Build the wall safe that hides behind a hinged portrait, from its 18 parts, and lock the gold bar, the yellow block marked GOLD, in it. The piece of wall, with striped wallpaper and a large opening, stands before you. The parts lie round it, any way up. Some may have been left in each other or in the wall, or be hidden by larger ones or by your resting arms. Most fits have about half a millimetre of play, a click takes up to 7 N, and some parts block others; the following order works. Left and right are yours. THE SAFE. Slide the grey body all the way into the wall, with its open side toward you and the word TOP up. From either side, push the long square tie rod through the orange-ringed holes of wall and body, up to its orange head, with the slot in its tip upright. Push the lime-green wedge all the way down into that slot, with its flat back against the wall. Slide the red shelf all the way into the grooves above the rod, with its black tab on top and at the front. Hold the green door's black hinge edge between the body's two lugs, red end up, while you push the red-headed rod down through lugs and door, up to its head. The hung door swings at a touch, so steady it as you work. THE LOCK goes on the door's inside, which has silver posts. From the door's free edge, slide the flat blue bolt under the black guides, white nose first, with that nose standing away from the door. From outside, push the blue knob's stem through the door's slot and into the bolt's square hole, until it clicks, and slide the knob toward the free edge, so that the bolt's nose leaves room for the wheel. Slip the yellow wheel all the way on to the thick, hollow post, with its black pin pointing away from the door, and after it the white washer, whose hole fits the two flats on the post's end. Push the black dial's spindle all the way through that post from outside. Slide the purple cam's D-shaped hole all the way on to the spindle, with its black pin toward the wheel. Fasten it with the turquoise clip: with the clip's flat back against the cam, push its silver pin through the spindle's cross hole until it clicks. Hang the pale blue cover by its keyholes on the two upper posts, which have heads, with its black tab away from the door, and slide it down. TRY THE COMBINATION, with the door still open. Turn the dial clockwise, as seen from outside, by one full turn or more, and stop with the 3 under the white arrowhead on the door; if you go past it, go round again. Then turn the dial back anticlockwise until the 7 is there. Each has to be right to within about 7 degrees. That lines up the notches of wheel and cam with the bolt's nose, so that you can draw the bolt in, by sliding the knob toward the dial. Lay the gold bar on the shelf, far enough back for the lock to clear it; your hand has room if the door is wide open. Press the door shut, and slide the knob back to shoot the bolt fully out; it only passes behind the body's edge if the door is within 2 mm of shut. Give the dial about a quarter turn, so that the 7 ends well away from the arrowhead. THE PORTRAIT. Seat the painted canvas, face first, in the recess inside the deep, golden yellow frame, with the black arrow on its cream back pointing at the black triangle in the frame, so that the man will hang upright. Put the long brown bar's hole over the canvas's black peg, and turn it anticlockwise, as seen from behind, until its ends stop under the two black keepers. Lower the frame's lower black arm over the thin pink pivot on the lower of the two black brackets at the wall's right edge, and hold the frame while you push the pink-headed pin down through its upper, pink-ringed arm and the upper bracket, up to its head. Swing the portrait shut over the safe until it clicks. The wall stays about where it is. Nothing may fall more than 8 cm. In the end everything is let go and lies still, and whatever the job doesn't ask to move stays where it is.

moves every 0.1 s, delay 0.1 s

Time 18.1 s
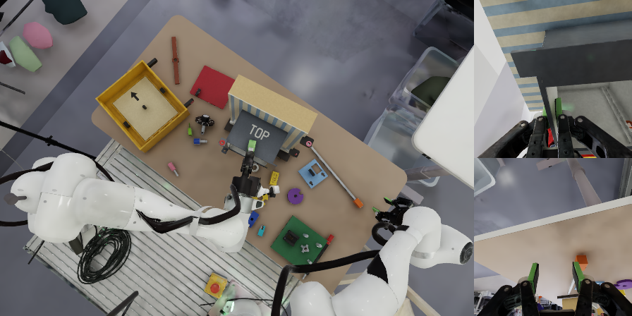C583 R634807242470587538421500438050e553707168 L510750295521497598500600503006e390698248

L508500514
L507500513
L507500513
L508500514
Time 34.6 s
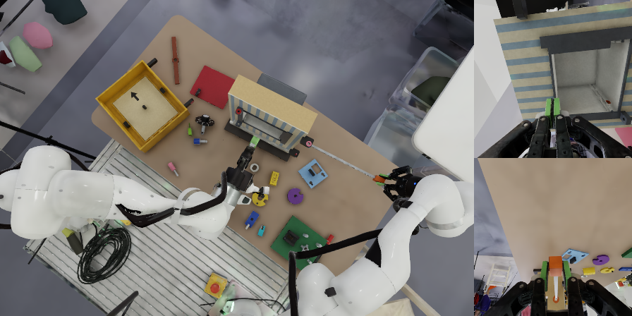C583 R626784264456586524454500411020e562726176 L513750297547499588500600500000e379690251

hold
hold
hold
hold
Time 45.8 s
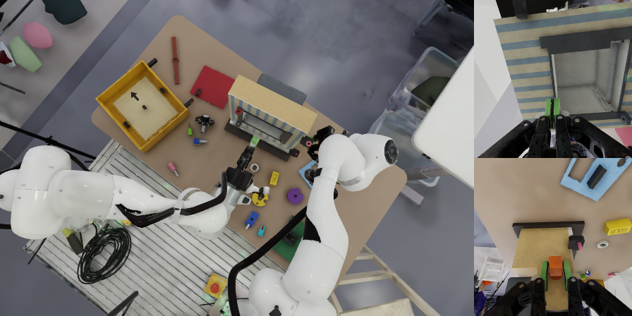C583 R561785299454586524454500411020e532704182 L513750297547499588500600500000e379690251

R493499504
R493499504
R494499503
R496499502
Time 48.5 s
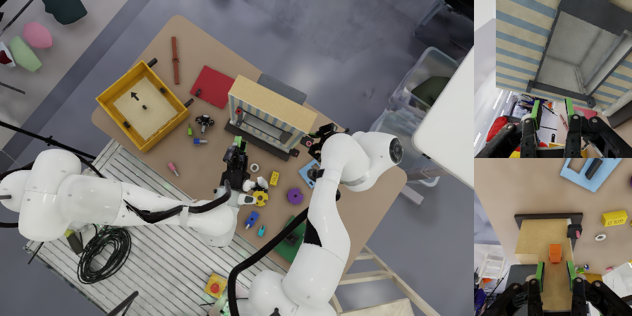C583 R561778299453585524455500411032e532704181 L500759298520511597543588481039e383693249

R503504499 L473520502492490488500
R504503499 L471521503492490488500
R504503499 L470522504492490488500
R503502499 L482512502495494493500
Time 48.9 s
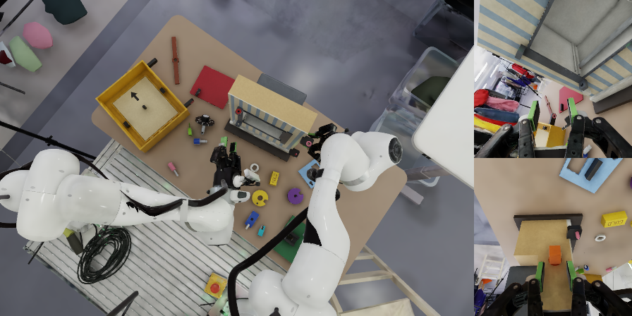C583 R561779299453585524455500411032e532704181 L489768299508520598561576479042e382692249

L483513502495494493500
L477518503493492489500
L480516503495494493500
L481515503495495493500
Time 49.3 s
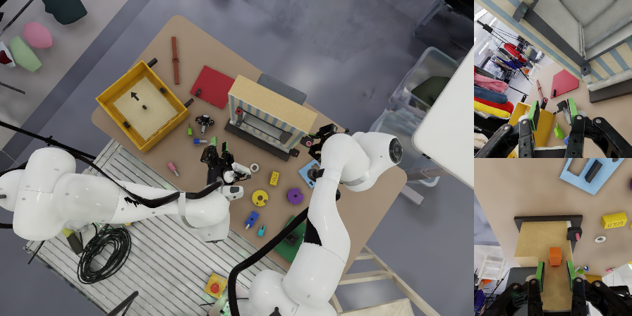C583 R561779299453585524455500411032e532704181 L480775300501527596573566481042e380691250

L478518502493492490500
L480516504494494493500
L481515505494495492500
L478520503493492489500
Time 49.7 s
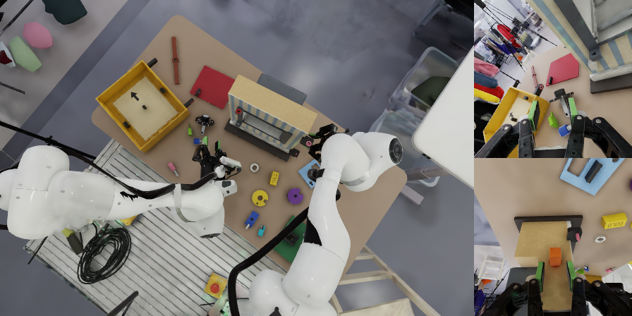C583 R561779299453585524455500411032e532704181 L473781302497535594582555482042e378689251

L481516503495494493500
L483515504495494493500
L479519504493492489500
L473525507491490487500
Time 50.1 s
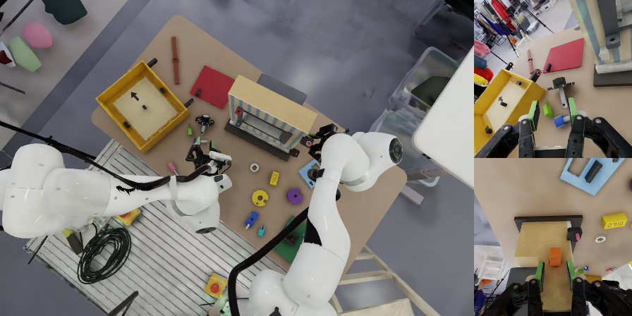C583 R561779299453585524455500411032e532704181 L465789303492543590590542488042e375688252

L475524508491491487500
L480520505492491488500
L482517505493492489500
L489511503495494493500
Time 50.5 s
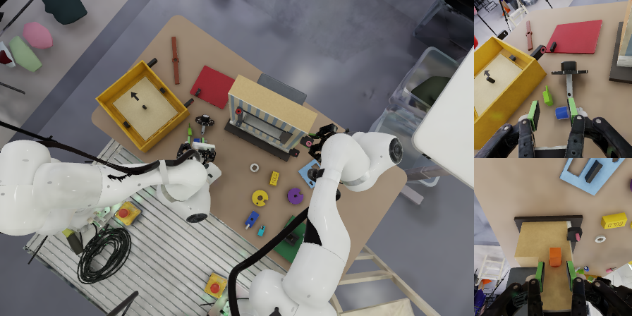C583 R561779299453585524455500411032e532704181 L456798306490556583597523497042e370686253

L491509503495495493500
L493509502495494492500
L491509504495495493500
L494506503496496495500
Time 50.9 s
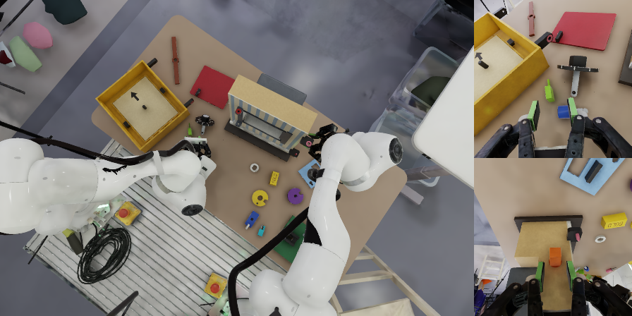C583 R561779299453585524455500411032e532704181 L453803308489562577599512504042e367685254

L496505501497496495500
L496505502496496495500
L495506504496496495500
L495505504496496494500
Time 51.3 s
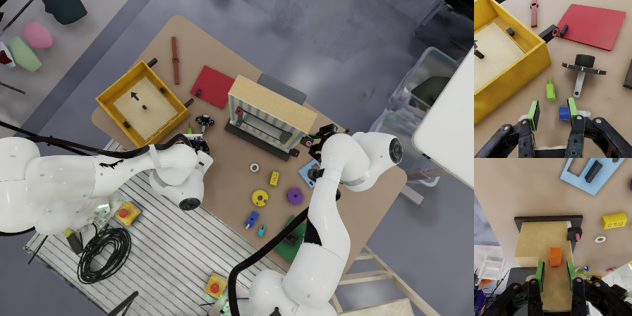C583 R561779299453585524455500411032e532704181 L451805309490567574599505509042e366685255

L497504502497497495500
L498502500498498498500
hold
hold
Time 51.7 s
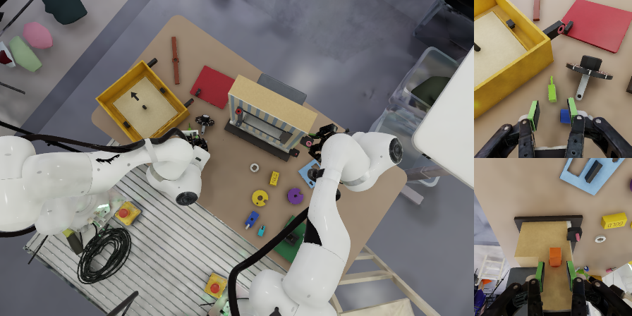C583 R561779299453585524455500411032e532704181 L450806310491570571599500513042e364684256

hold
hold
L498508508
L497516516
L498518518
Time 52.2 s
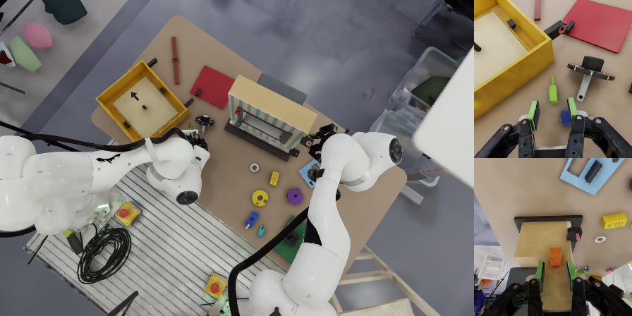C583 R561779299453585524455500411032e532704181 L449808311490570571599501513042e365685256

L500513513
L501503505501501499460
L500501502500501499460
L500501501500500500460
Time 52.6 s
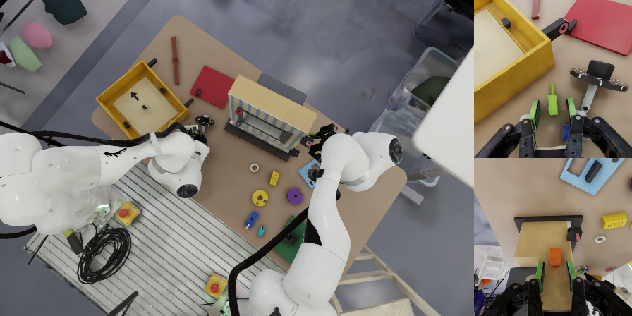C583 R561779299453585524455500411032e532704181 L449812316491570571599500513036e368686258

L500500501500500500469
L500500501500500500478
L500501500500500500487
L500501500500500500488
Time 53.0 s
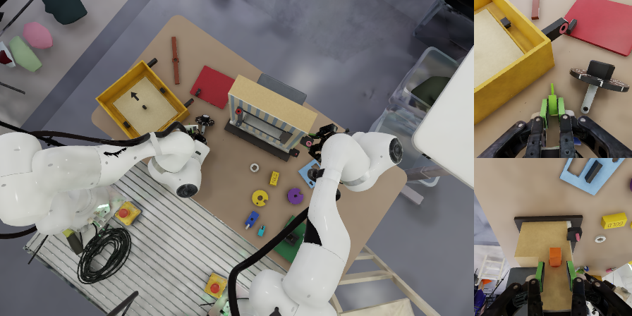C583 R561779299453585524455500411032e532704181 L449812316491570571599500513012e368686258

L500501500500500500488
L500501500500500500488
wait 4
L500496500
L500491500
L500476500
L499463500
L498472499
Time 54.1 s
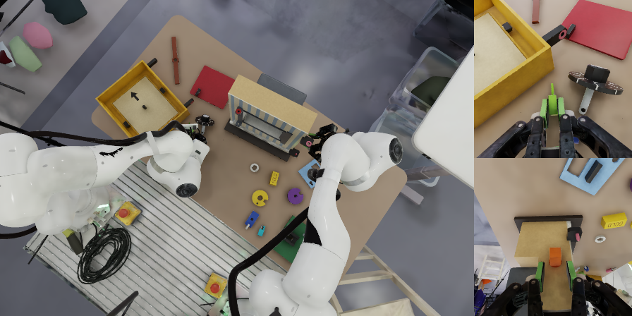C583 R561779299453585524455500411032e532704181 L449807316491570571599500513012e366685257

L498492498
L498504498
hold
L501495501
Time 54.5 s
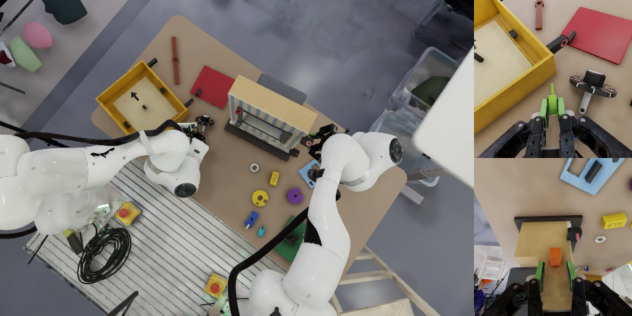C583 R561779299453585524455500411032e532704181 L449804316490570571599501513012e362684256

L500496500
L499498500
hold
hold
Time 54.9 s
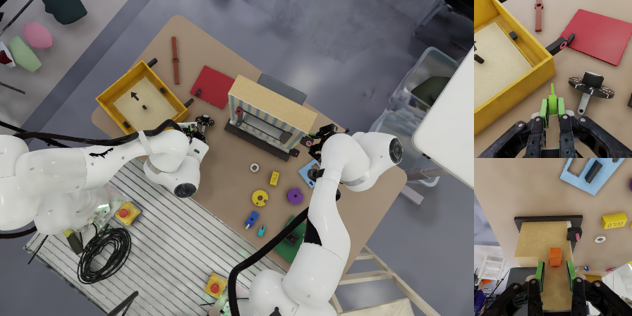C583 R561779299453585524455500411032e532704181 L449803316491570571599500513012e361683256

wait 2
L499497497496498497490
L497494494492496495490
L497490494488494492490
L499489495486493490490
L503488496485493490490
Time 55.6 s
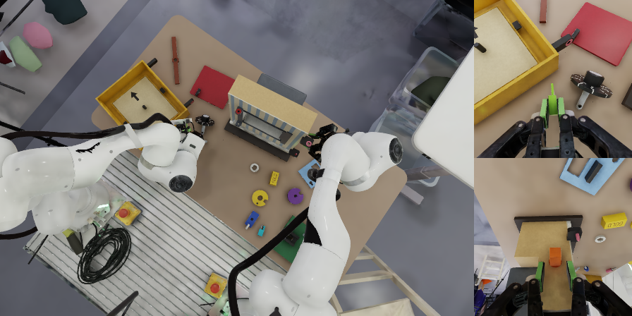C583 R561779299453585524455500411032e532704181 L448799313493579561598493521012e356682255

L504486498485493490490
L507484499485493491490
L509483501486493490490
L512482503486492490490
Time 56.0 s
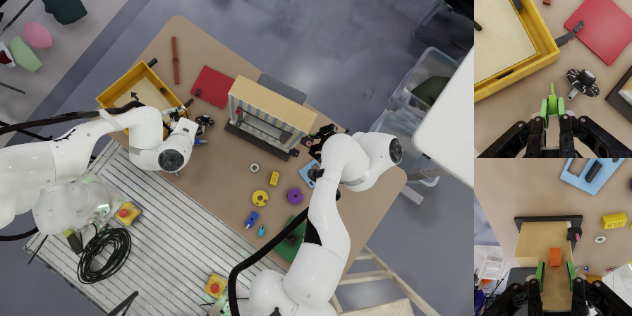C583 R561779299453585524455500411032e532704181 L450793312500591542593485534012e349681254

L514482504485493490490
L517481507485493491490
L520480508485493490490
L522482510485493490490
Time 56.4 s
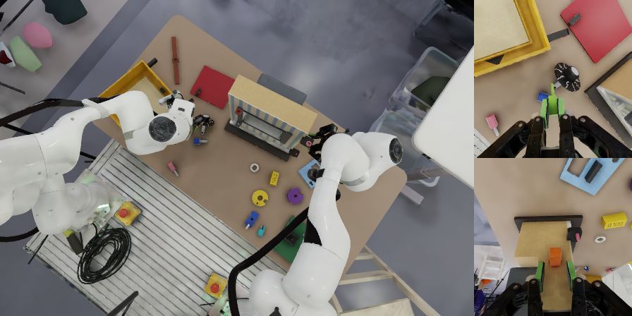C583 R561779299453585524455500411032e532704181 L457784314510597523585480548012e347681255

L524483512485493490490
L525484515486492491490
L528484515486493491490
L529486517485493490490
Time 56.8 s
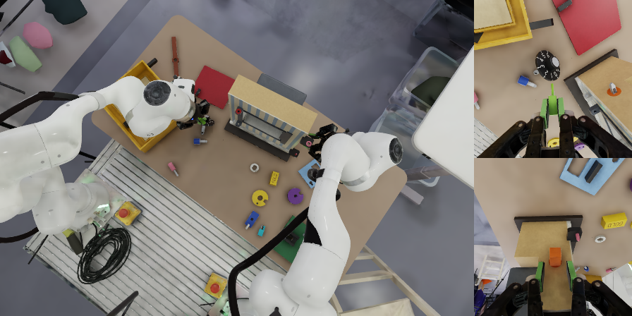C583 R561779299453585524455500411032e532704181 L466777319523597504575480562012e351682259

L528487519485493490490
L527489520486493490490
L528489518486493490490
L517495511492496494490
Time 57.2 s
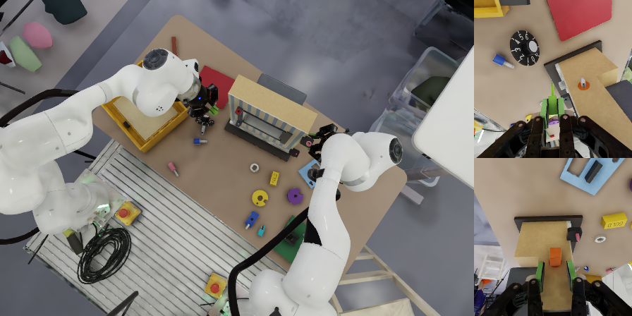C583 R561779299453585524455500411032e532704181 L478771326538592487565484574012e360684264

L514497511492496495490
L515496510490494494490
L515497514491496494490
L512500511492496494490
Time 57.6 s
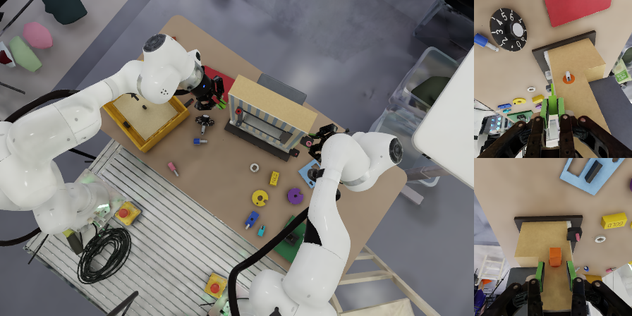C583 R561779299453585524455500411032e532704181 L484769331547585478558489581012e365686267

L512498507492495494490
L509500508493496495490
L508501508494497496490
L505500504497498497490
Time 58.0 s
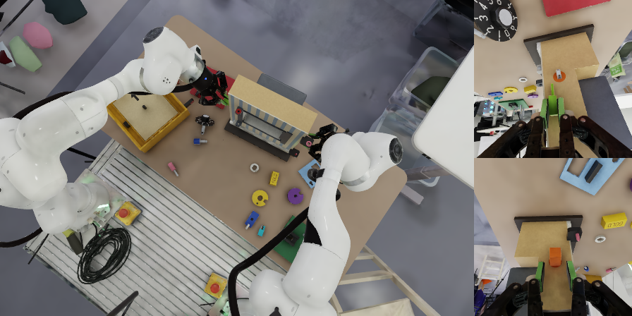C583 R561779299453585524455500411032e532704181 L488769333555579472552494585012e369688270

L503502504496498497490
L505503504494496496490
L505505506493496495490
L506505506494496495490
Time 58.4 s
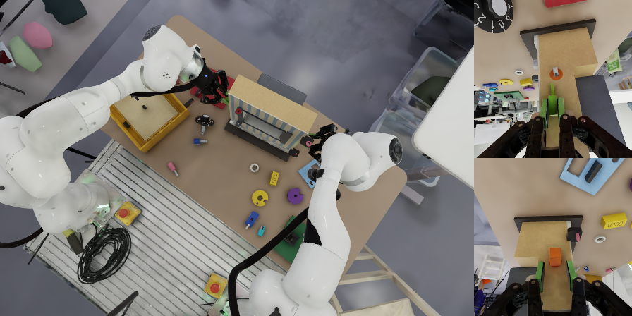C583 R561779299453585524455500411032e532704181 L490770334560573468549498587012e370689272

L504502504496498497490
L501501502
hold
hold
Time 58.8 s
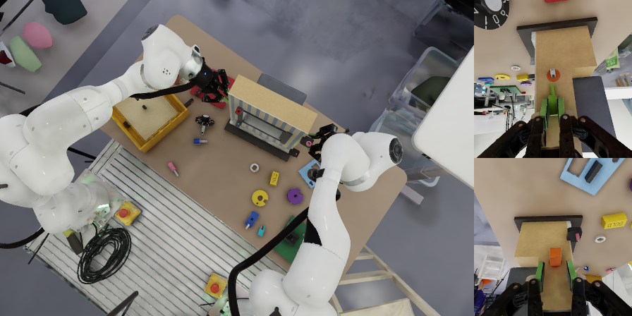C583 R561779299453585524455500411032e532704181 L491770335563570466546500589012e371690273

hold
L501503502
L501506502
L500508503
L500506503
L500503502
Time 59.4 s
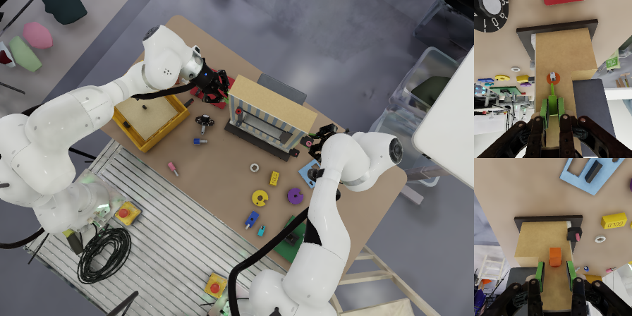C583 R561779299453585524455500411032e532704181 L491772335563570466547501588012e372691274

hold
hold
hold
hold
hold
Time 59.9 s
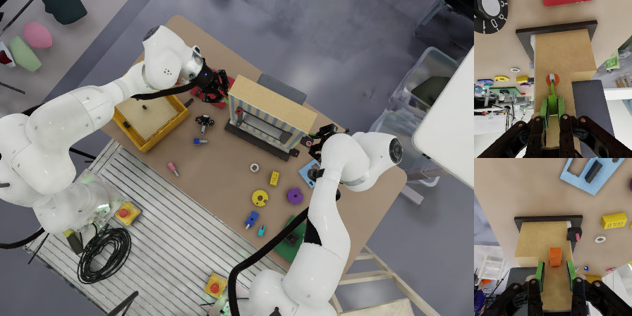C583 R561779299453585524455500411032e532704181 L491773336564570467546500589012e372691274

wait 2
L500500501501499500490
hold
L499502499
L499503499
L500503500
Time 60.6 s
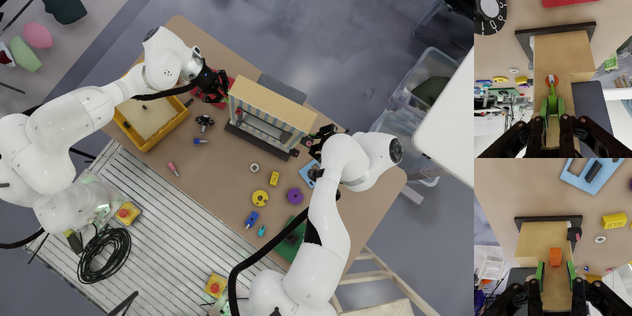C583 R561779299453585524455500411032e532704181 L491773336564570467546500589012e372691274

L500502501
L501501502
L501501502
hold
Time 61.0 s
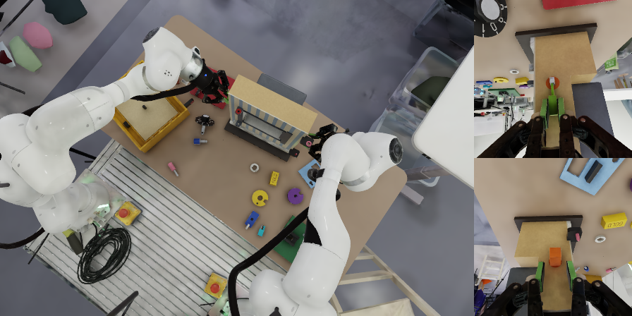C583 R561779299453585524455500411032e532704181 L491774336564570467546500589012e372691274

L500501500
hold
L499501499
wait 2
L500501500
L501502500
L501503500
L501503500
L501504500
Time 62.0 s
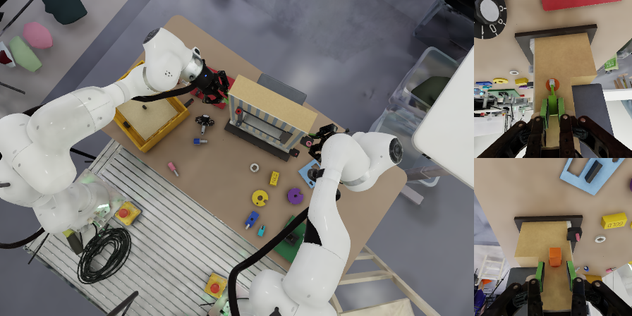C583 R561779299453585524455500411032e532704181 L491775336564570468546500589012e372691274

L500504500
L500504501
L500504501
L501502500
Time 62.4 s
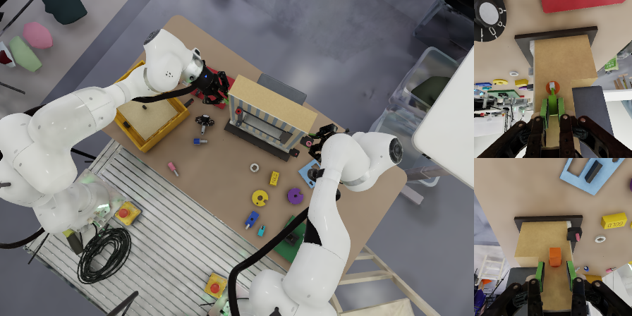C583 R561779299453585524455500411032e532704181 L491776336564570468546500589012e372691274

hold
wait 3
L501503500
L501506500499500499490
L501508499
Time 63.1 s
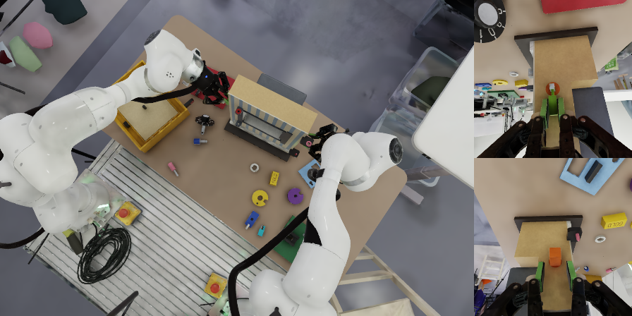C583 R561779299453585524455500411032e532704181 L491777336564570468546500589012e373691274

L501507499
L501504499
L501504499
L501505499
